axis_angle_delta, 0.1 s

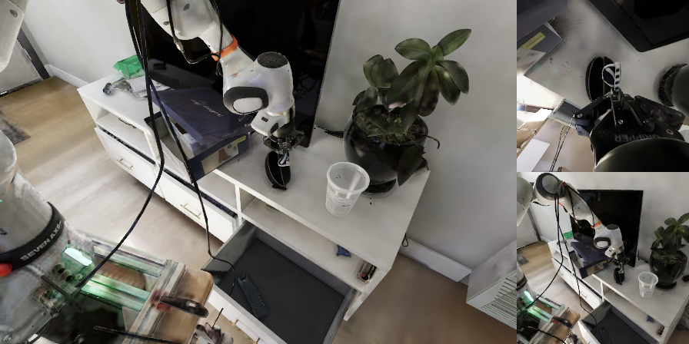R 545 -357 601, 20 -12 -97, 33 -92 18, 8. Camera -113 -480 1203, 65 22 -72, 32 -95 0

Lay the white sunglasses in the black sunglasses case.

position: -1.2 2.0 1.4; rotation: -0.45 -0.77 0.45 1.1; gripper: 0.0
